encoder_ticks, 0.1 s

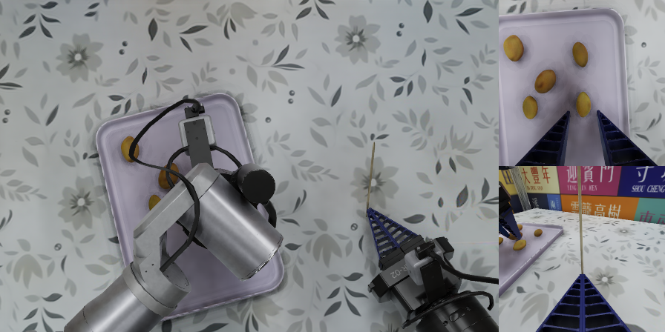R joints 14 -30 24 -94 13 -18 -62, 349 -149 56, 85 49 -19, 50 -87 0, 2. L joints -32 11 -35 -98 5 98 34, 390 70 50, 37 7 -93, 19 -98 0, 37. Camera 134 28 1151, 26 -1 -97, -3 -100 0
2210,1710,2320,973,2196,1841,1343,2,1678,2176,1653,929,2106,3160,2429,37

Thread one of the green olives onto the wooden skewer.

2210,1710,2319,974,2197,1841,1343,0,1678,2178,1650,942,2106,3146,2428,36
